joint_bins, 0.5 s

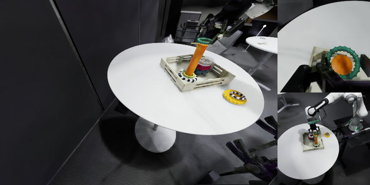R joints -3 29 -9 -101 52 107 54, 629 48 215, -1 71 -71, 100 0 -2, 64. Camera 344 496 350, 62 -30 -72, -42 -91 1

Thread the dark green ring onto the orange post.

128 131 129 128 129 130 125 68
